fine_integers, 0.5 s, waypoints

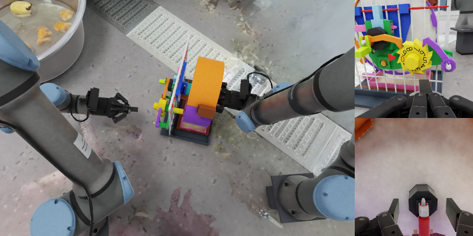R 424 -70 203, 31 95 2, 94 -30 -17, 62. L 383 203 165, -10 -99 -14, -99 11 -3, 1. Camera 43 84 973, 34 -6 -94, -8 -100 3
42436,-6988,20262,-14701,-8873,-13189,6207,38288,20312,16460,12099,-13862,10943,76

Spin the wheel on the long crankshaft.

43160,-5034,20371,-14767,-8923,-13189,6215,38283,20316,16455,12101,-13864,10948,15
